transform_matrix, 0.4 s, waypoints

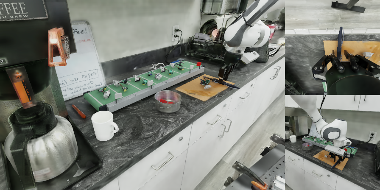R 547 -210 31, 11 2 -99, -16 99 0, 46. Camera 46 625 425, 75 -45 -49, -52 -86 -1
matrix: -0.981 -0.164 0.106 0.547 -0.163 0.986 0.017 -0.210 -0.108 -0.001 -0.994 0.031; gripper: 0.046

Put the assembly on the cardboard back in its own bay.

matrix: -0.953 0.197 0.230 0.543 0.198 0.980 -0.020 -0.146 -0.229 0.026 -0.973 0.085; gripper: 0.059
